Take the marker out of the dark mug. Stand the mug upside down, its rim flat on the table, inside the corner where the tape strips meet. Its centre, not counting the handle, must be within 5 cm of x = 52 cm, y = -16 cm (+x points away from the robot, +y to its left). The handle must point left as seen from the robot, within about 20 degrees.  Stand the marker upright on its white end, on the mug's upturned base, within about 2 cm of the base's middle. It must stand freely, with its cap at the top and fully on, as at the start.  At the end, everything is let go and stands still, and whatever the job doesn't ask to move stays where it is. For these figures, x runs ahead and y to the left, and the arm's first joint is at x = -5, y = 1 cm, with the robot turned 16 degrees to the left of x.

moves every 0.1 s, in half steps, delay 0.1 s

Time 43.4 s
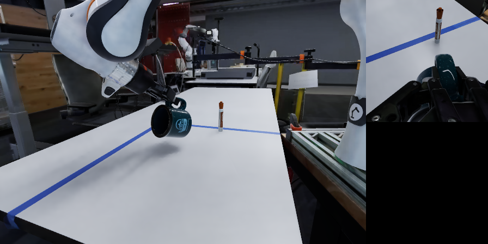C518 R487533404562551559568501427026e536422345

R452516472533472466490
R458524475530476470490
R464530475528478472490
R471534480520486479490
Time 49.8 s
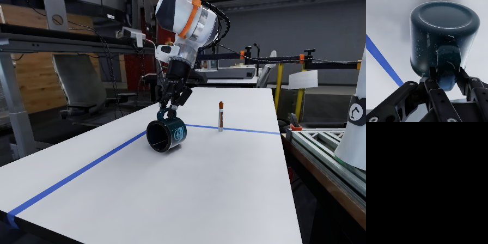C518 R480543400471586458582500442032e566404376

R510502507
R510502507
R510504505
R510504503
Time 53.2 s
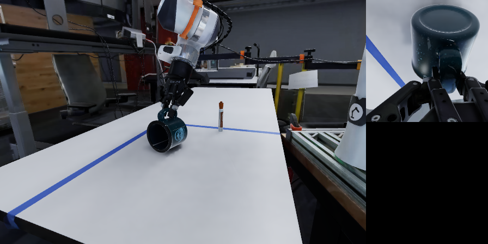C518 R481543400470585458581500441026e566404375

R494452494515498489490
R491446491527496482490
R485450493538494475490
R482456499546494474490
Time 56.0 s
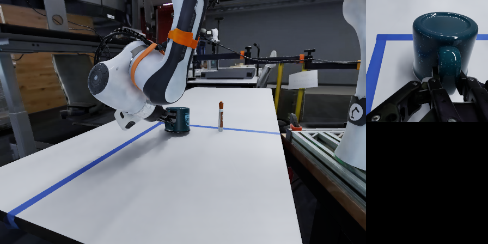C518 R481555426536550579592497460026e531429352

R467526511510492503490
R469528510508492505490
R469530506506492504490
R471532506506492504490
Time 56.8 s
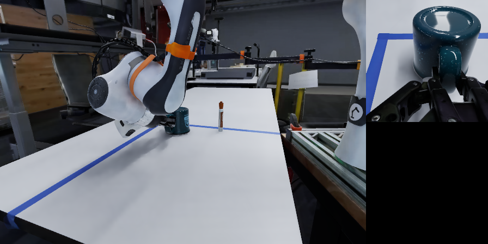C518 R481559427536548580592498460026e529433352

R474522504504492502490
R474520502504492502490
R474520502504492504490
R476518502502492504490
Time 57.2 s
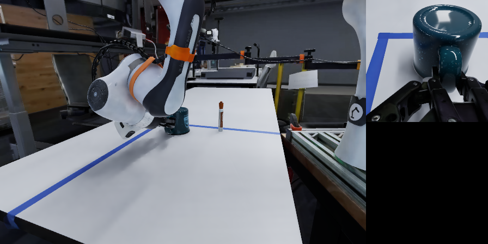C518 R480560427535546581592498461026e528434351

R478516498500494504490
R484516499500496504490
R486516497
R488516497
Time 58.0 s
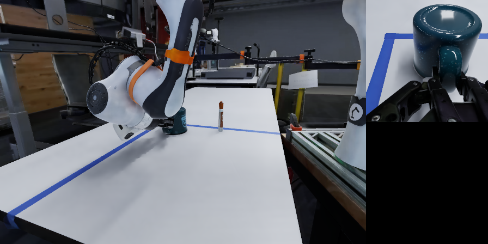C518 R478560428533545583593499463026e527435351

R492516495
R492516495498498502520
R494516496496498502520
R494516496496498502520
R500508498498500502513
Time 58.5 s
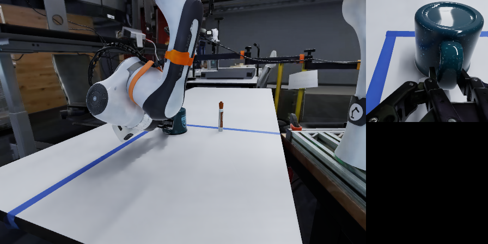C518 R477562427532546583593500464042e527436351

hold
R502492500
R502490500
R504492500
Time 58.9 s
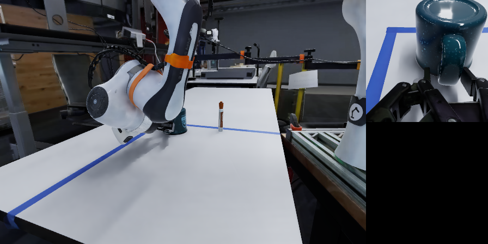C518 R477563427532547583593500464046e527437351

R506492500
R506492498
R506492498
R506494498
R506496496
R508498497
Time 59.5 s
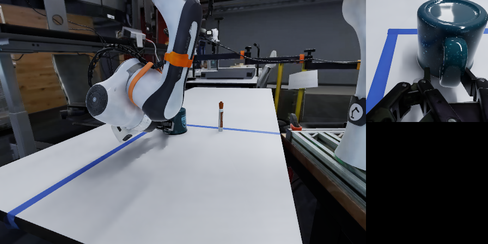C518 R476562428532547582593501464046e527436351

R502490478
R493482461
R485466435
R483450412
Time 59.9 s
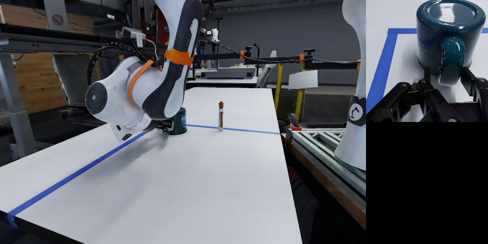C518 R475560425531548582593501465046e528434350

R516446421498502498500
R553446438
R579452460494504498500
R600460484492504499500
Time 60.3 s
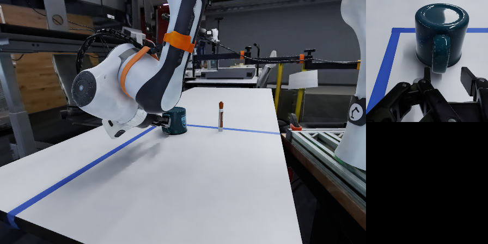C518 R477553416530548583594500466046e532428347

R607466496492504501500
R604472504492502503500
R601474512494500506500
R599476518494500506500
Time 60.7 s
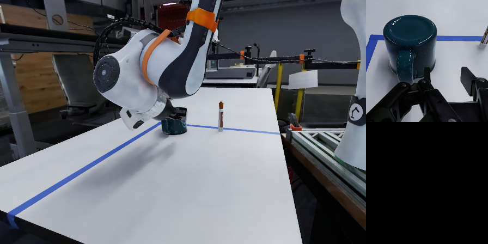C518 R492549416532550580593498464046e540418349

R597476518493500508500
R595476517491500507500
R593474517491500507500
R585474517491500507500
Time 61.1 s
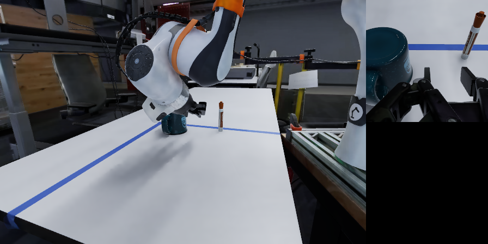C518 R507546419532552579593498464046e548411351

R559478513493500508500
R547480510495500508500
R537484509498500506500
R535486511
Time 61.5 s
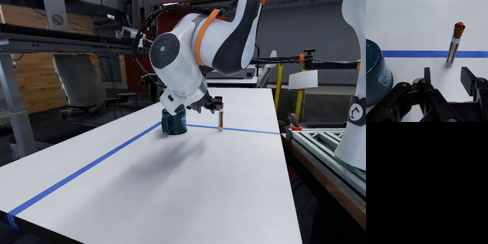C518 R517544420531555577593498464046e555405353

R529486512498500506500
R523488514498500506500
R517488513498500506500
R513488513
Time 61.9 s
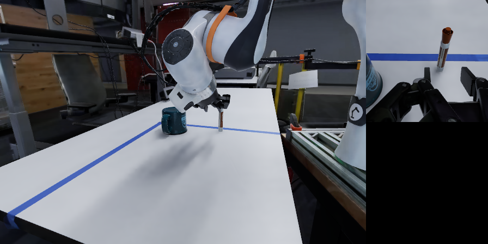C518 R522543420531556577593498464046e559403354

R509488513
R509488513
R507488515
R503490514
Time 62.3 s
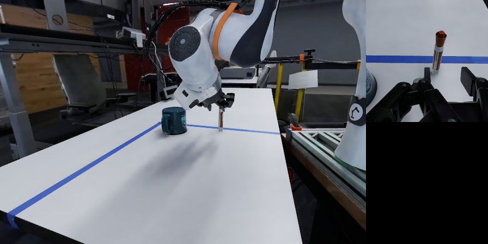C518 R525543421531556577593498464046e562402355

R497492512
R493492511
R489492511
R489492513
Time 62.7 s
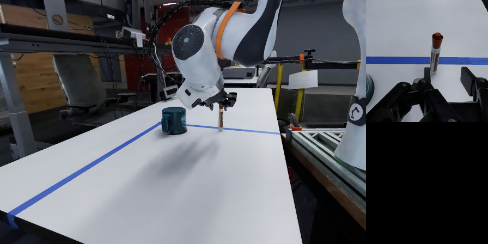C518 R526542421531557577593498464046e563401355

R489494513
R489494511
R491496507
R492498505
R494498504
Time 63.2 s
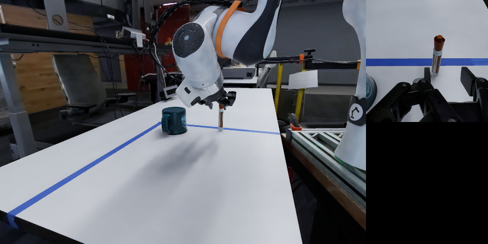C518 R525542422530557576593500464046e564401355

R494500504
R496500502
hold
hold
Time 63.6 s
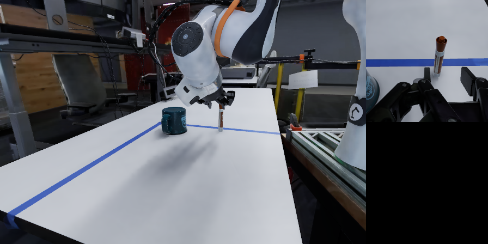C518 R525541422530557577593500464046e564401356

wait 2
R507514515
R514524529
R520538548
R526548558
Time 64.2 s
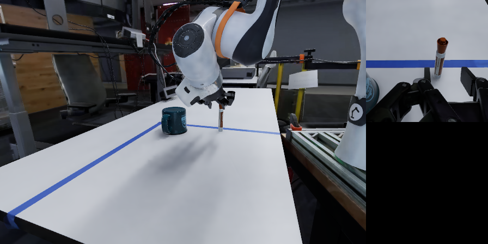C518 R526543425529557577593500464046e562402356

R522546554
R516544547
R511538537
R508534531
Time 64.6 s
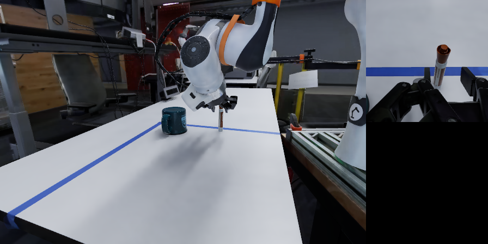C518 R530548433530557576593500464046e558404359

R506528527
R504524524
R504522520
R503520518
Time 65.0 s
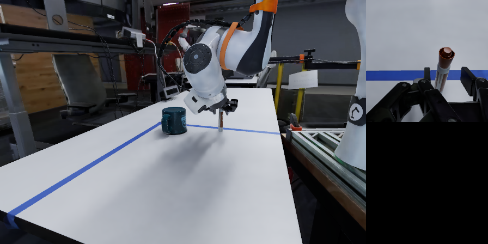C518 R531551436530557577593499464046e555406361

R505520518
R505520518
R503516514
R501514510
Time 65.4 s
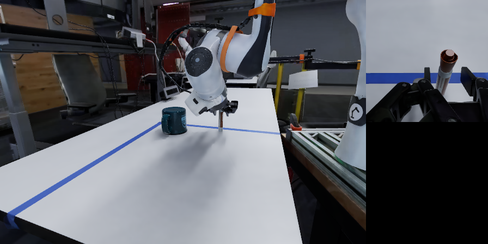C518 R532553438530557577593499464046e553407361

R498510506
R498508504
R498508502
R500508502
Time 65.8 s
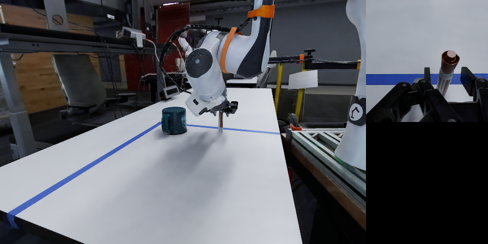C518 R532553439530557577593500464046e553408362

R500506502
R500504502
hold
hold
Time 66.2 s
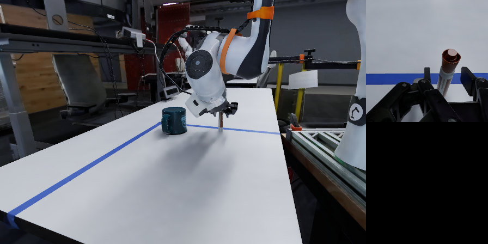C518 R532554439530557577593500464046e552409362

hold
hold
R500500500498500500460
R500500500498500500460
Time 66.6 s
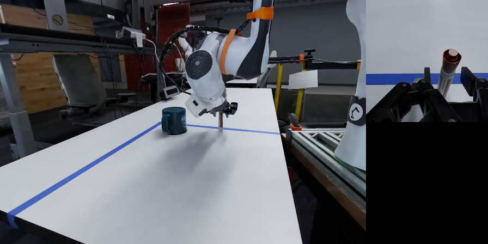C518 R532554439530557577593500464043e552409362

R500500500500500500460
R500498500500500500466
R500498498500500500476
R500498498500500500483
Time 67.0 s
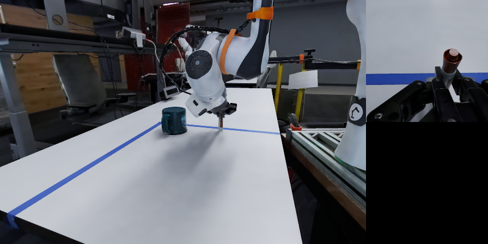C518 R532554439530557576593500464018e552408362

R500498498500500500483
R500498498500500500483
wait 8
R500478498
R500458498
R500426498
R506398498
R504370496
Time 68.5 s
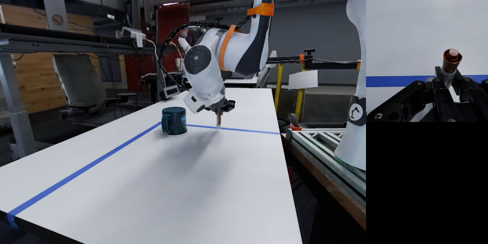C518 R529548440528557577593502465018e558405362

R499352492
R465364489
R433382489494502496490
R414422491496500496490
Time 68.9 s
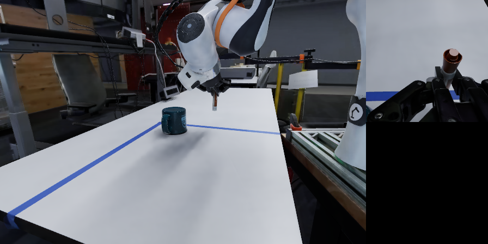C518 R524529441528557577593503464018e570398360

R406454497498500494490
R404480501499502492490
R430496503501502490490
R427506506501504490490
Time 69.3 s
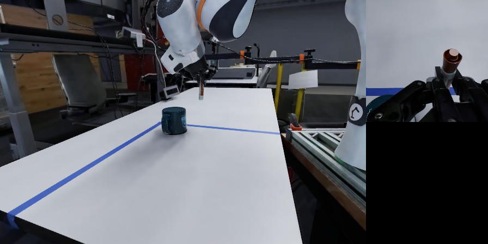C518 R510521441526559577594504465018e571398359

R421512508501504490490
R407510509501504490490
R425510506501502490490
R425516506501502490490
